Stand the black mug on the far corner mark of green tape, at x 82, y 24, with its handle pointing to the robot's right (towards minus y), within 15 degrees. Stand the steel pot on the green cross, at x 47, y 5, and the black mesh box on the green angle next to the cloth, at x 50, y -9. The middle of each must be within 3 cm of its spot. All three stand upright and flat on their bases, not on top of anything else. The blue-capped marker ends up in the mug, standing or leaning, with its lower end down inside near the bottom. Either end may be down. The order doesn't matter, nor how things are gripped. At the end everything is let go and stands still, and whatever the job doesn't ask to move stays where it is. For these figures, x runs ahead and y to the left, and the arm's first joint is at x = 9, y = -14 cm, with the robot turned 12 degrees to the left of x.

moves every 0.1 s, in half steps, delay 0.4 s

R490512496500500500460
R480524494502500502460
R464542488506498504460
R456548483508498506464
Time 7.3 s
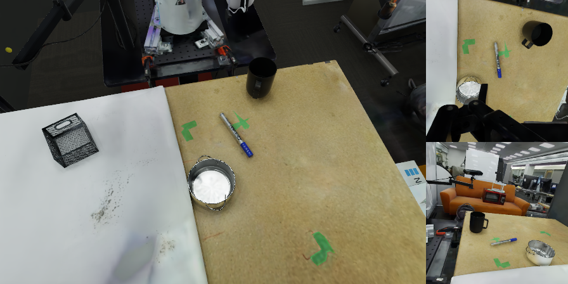C562 R488567373525597499590477537088e459507493

R452550479510498508474
R454550481510496508483
R456548483512496508493
R454548481512496510500
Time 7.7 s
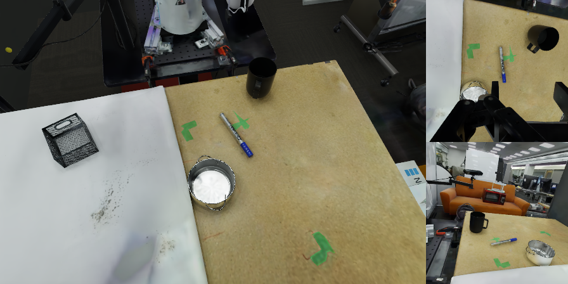C562 R482574371522597503590478537056e460505489

R452548481512496510500
R454548481512496510500
R452548483512496510500
R454548483512494510500
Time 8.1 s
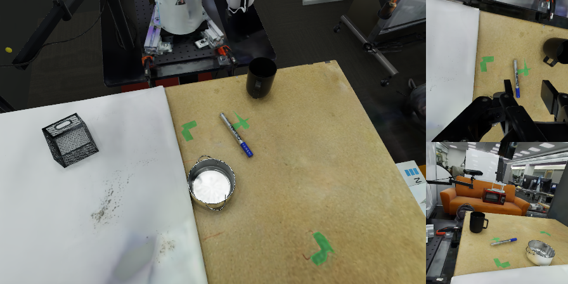C562 R473585368516598512591481538039e462501479

R456548483510494510500
R454550481510496510500
R452548481512496510500
R452548481512496510500
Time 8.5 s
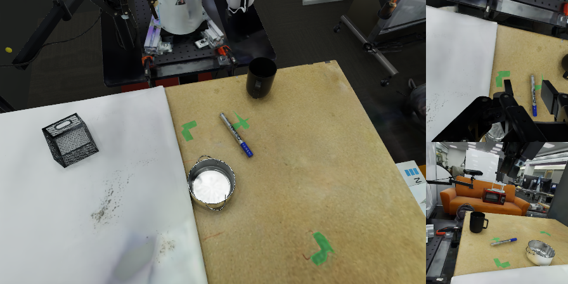C562 R463595365508597521591484539039e464498467

R452548481512496510500
R454548483512494510500
R454548483512494510500
R454550479510494510500
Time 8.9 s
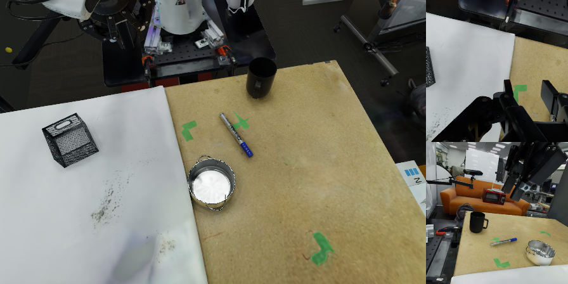C562 R454606362500596529591488540039e467496453

R452550481510494510500
R452548483512496510500
R454548483512496510500
R454548481512494510500
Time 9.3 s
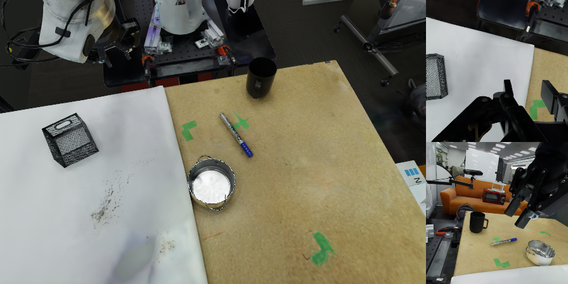C562 R445616359492592537590491543039e469497439

R452548481510494510500
R452548481510494510500
R452548481510494510500
R454550483512494512500
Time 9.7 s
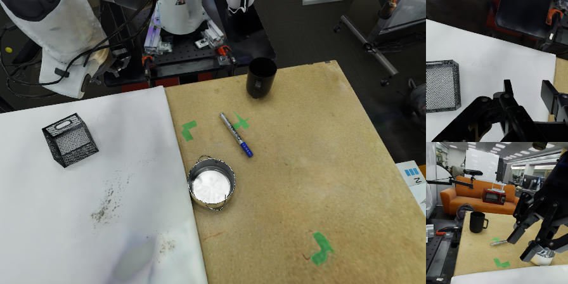C562 R436626356483588545589494546039e471501424

R454550481512494512500
R454548481512494510500
R472528488506496506500
R474522490504496504500
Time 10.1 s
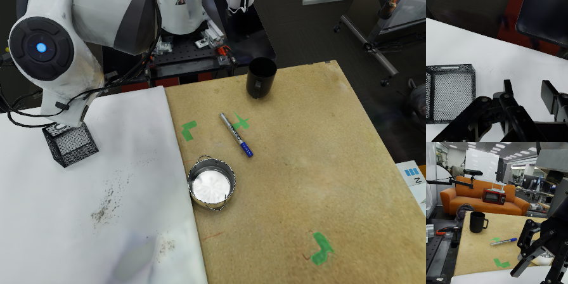C562 R426637354475583550587497549039e473508410

R474522490504496504500
R468532490506496506500
R480524492504498504500
R488512492
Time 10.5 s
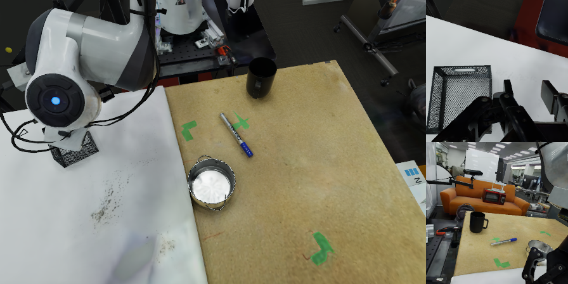C562 R420644351469578554586498552039e474515400

R488506494500500502500
R484514496
R486518494
R488512494502498500500
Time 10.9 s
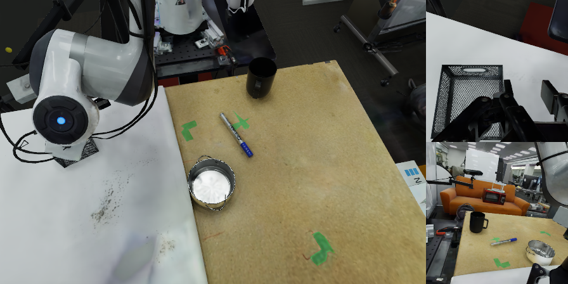C562 R415649349466576556585499553039e474519395

R490508496
R490510496
R490512494502500502500
R494508496
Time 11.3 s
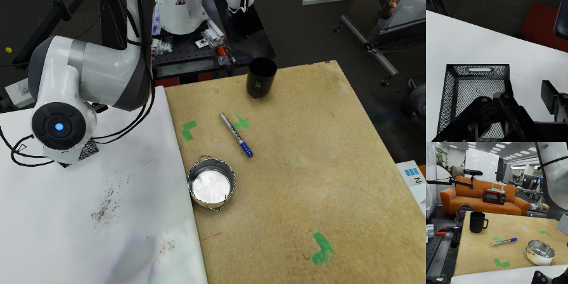C562 R413651349465575556584500554039e473521393

R498504498
hold
hold
hold
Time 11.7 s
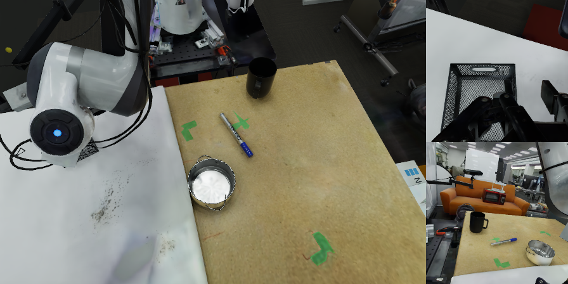C562 R411653348464574557584500554039e473523392

R498518498
R496536498
R496540496
R498532496
R500520496
R500522498
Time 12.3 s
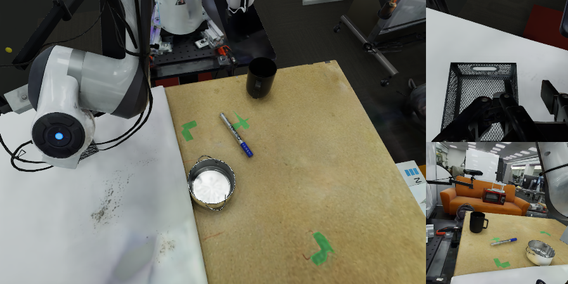C562 R411656348464574557584500554039e473525390

R500524500
R500520498
R500516498
R500518498
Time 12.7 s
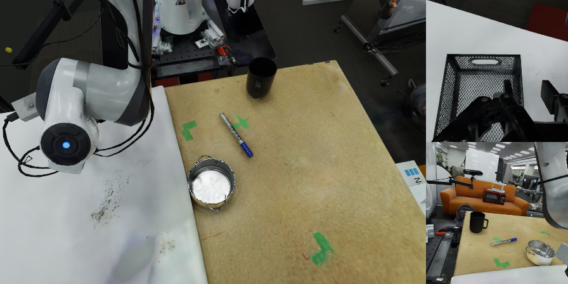C562 R411661348464574557584500554039e472528388

R500520498
R500512498
R500506498
hold
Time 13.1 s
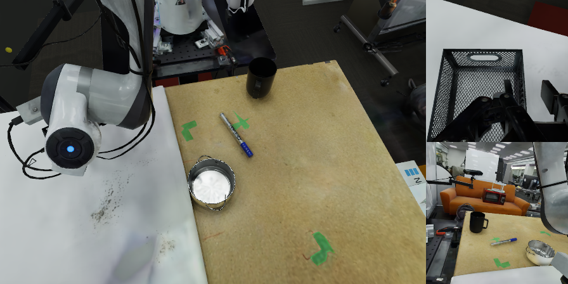C562 R411664348464574557584500554039e472530386

hold
hold
R500502500498500500460
R500502500498498500460
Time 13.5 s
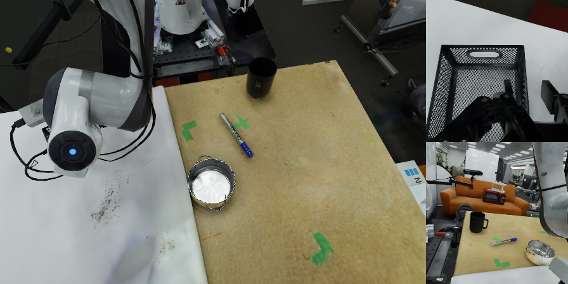C562 R410666348464574557584500554039e472531385

R500500500500498500463
R500498500500500500473
R500498498500500500482
R500500500500500500492
R500488502
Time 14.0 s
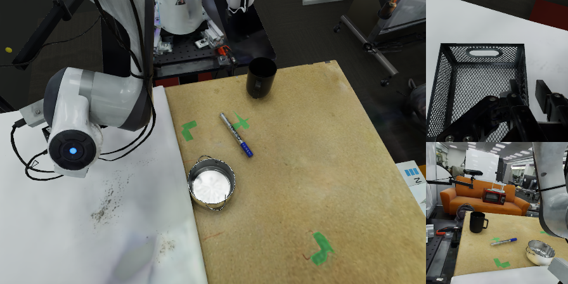C562 R411666348464574556584500554017e472531386

R500478500
R518456502
R534444504500502500496
R528464504
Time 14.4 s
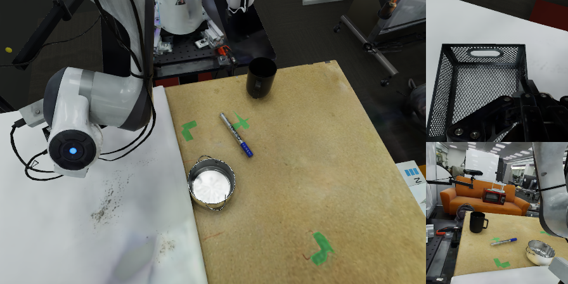C562 R411666348464574557584500554003e472530386

R506488502
R490508502
R494506498
R500498496
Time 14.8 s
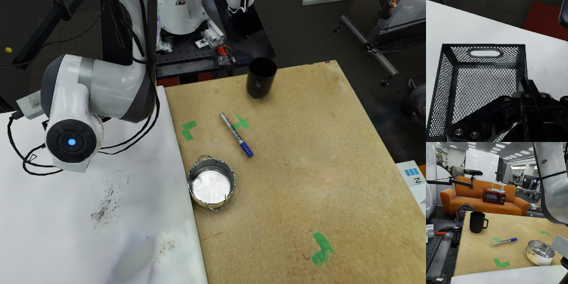C562 R416656348465574557585500553003e473526389

hold
hold
hold
hold
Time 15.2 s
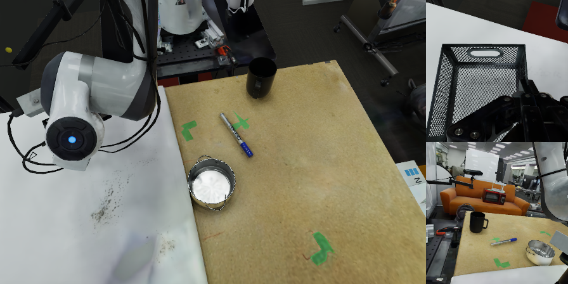C562 R415657348465574557585500553003e474525390

hold
R518500502
R534500502
R558498507500504500497
R566496509500508500497
R568494511500508500497
R566496509500506500497
R568496509500506500497
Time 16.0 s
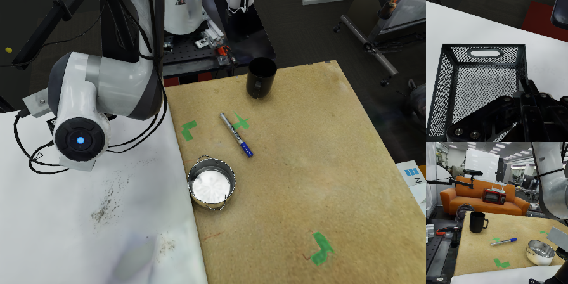C562 R421658348465574557585500553003e476524391

R568496509500508500497
R568496511500508500497
R568498511500508500497
R566498509500508500497
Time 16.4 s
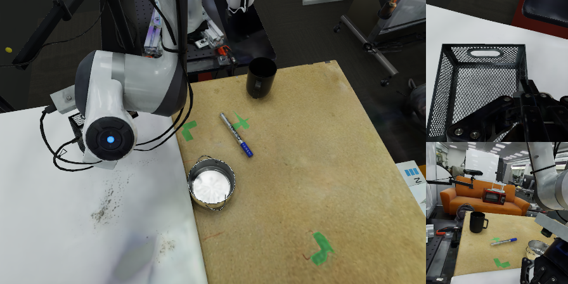C562 R435657350468574559588500548003e480522393

R566496509500508500497
R566494509500508500497
R568496509500506500497
R568498509500506502497
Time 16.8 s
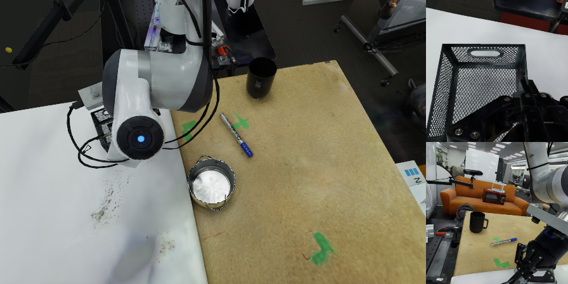C562 R449657352471574561590499543003e483521394

R566498509500508502497
R566496509500508500497
R566494507500508500497
R568496509500508500497
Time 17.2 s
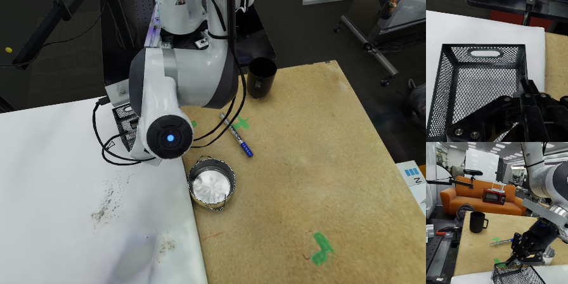C562 R463656353474574562592500539003e486520396

R568498509500508500497
R566504509500508500497
R564506507500506500497
R560514505500506500497
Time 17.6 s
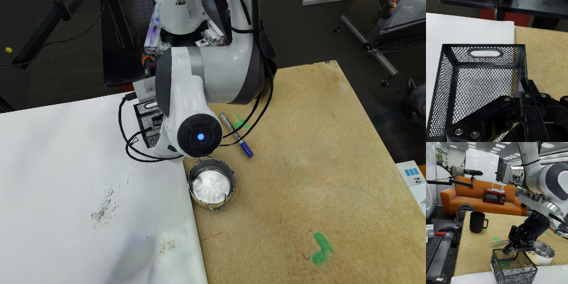C562 R477656355477574563594500534003e490520397

R550518505
R536518504500504500497
R522520502
R512522500
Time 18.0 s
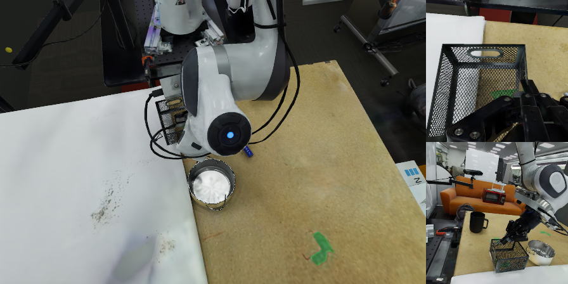C562 R491657356480574564595500530003e493521397

R506524498500502502497
R508520498
R508514500
R508512500
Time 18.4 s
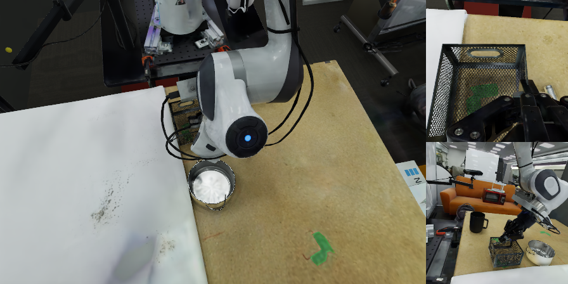C562 R496661357481574564596500528003e495523395

R506514500
R504514500
R502512500
R500506500
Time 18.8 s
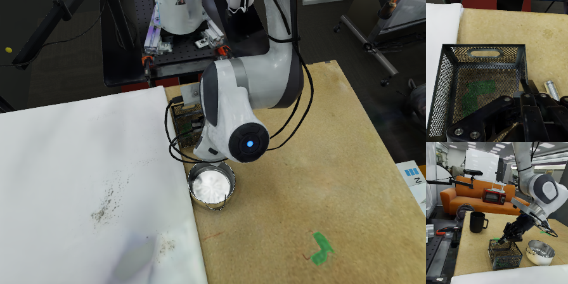C562 R497664357481574565596500528003e496526394

hold
hold
hold
R500500500500502500537
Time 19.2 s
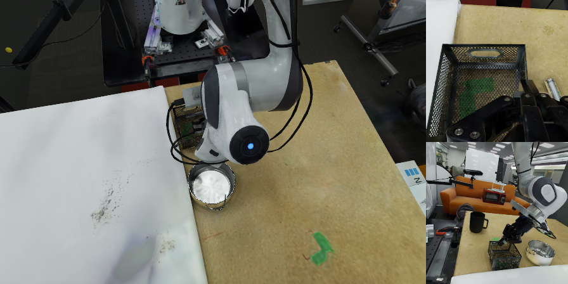C562 R497666357481574565596500528003e496527393

R500500500500502500537
R500500500500500500534
R502500500500500500525
R502486500500500500516
R498470500500500500507
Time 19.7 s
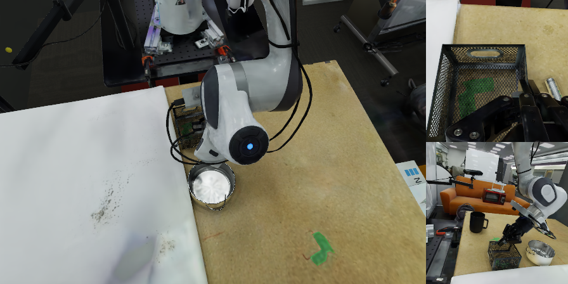C562 R497666357482574565596500527014e496527393

R500446502498500500500
R500434504496502498500
R510436518490506498500
R518444528484508496500
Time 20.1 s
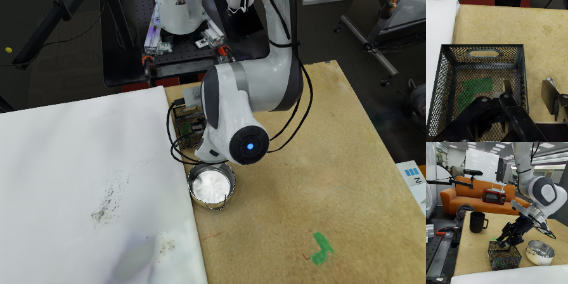C562 R498664357482574565596500527039e495525394

R529458542480508496500
R535466546480508496500
R539478551482508496500
R541484551482510496500
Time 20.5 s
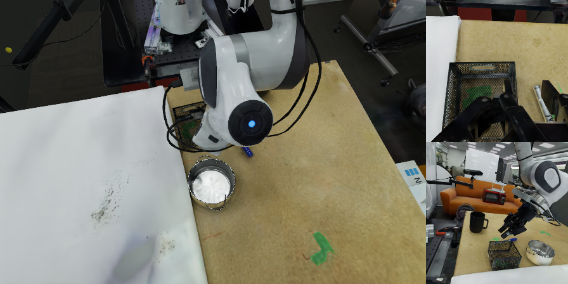C562 R500651359486578560597500524039e492516403

R541490553480510498500
R543492553480508498500
R543496555480508498500
R543498553482510496500
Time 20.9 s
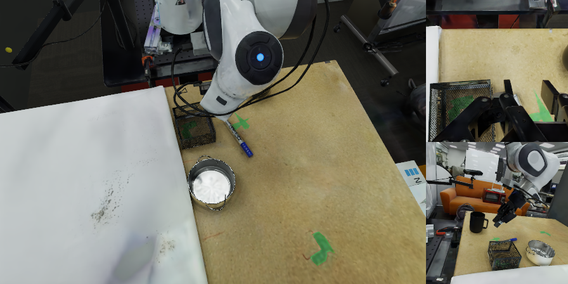C562 R508645368491586550598500517039e489505418

R524498530490506498500
R522498526490504498500
R524498524488506500500
R528498536488506498500
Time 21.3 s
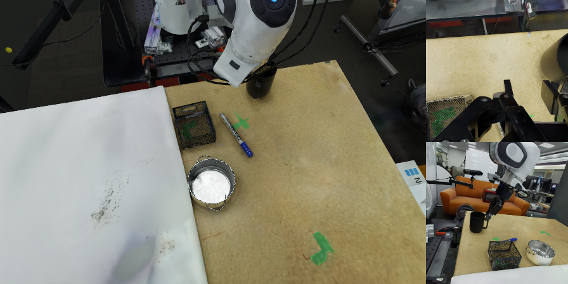C562 R517644379495592538599500511039e486500430

R516496526494502498500
R508498512496502498500
R512500512
R516500518496502500500
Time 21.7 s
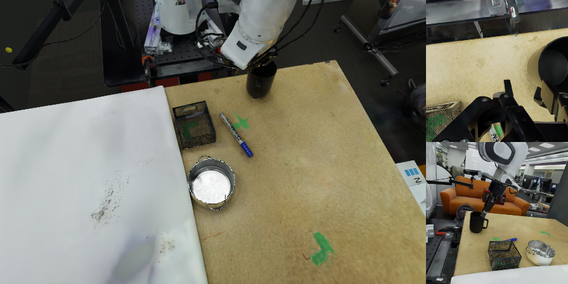C562 R522644385497595531600501508039e483498437

R514498516496502500500
R508498512496502500500
R508498514
R510498514496502498500
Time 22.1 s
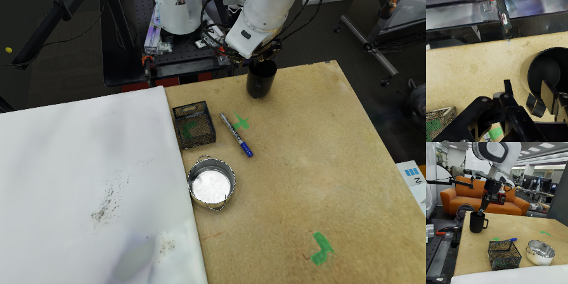C562 R525643387498596529600500507039e482497441

R510500512
R504500508
hold
hold
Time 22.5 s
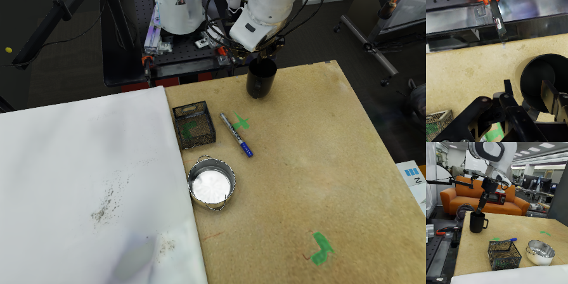C562 R527643389498596527600500506039e482497443

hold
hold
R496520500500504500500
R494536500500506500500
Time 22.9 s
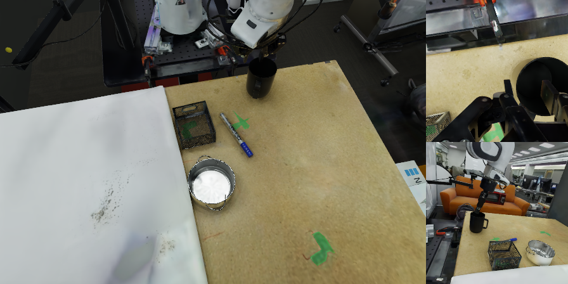C562 R527643390499597526600500506039e482497443

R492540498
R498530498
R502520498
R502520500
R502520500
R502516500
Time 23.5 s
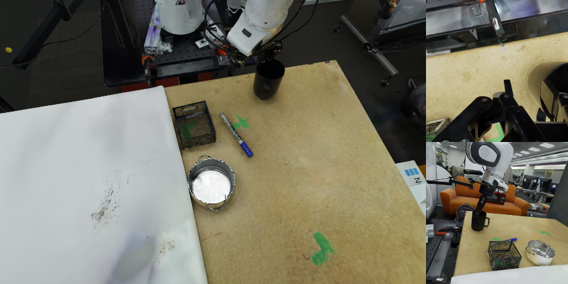C562 R526649390499597526600500503039e485498439

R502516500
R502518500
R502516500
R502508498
